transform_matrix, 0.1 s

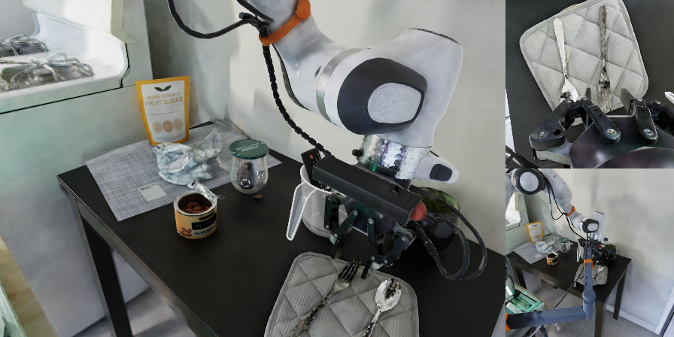R 494 -287 62, -21 1 -98, 1 100 0, 53. Camera 94 -445 474, 61 59 -52, 71 -71 3
matrix: -0.978 0.015 -0.210 0.494 0.014 1.000 0.005 -0.287 0.210 0.002 -0.978 0.062; gripper: 0.053

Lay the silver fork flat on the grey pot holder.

matrix: -0.980 0.008 -0.201 0.489 0.008 1.000 0.003 -0.284 0.201 0.001 -0.980 0.130; gripper: 0.087
